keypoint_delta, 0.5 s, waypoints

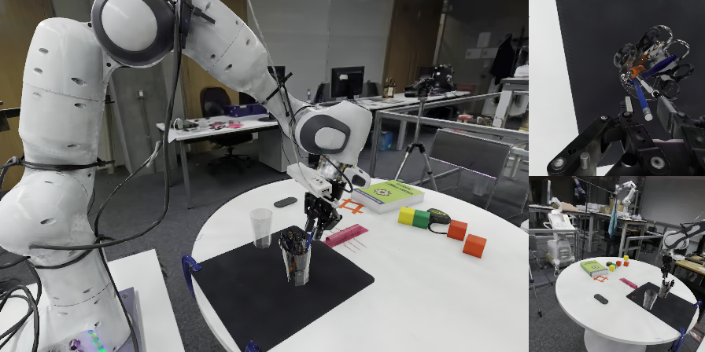R 120 424 656, -27 96 -2, -43 -10 90, 32. Camera 590, -1 37 93, 100 2 0

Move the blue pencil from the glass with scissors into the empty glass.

R500502500486496530514503472
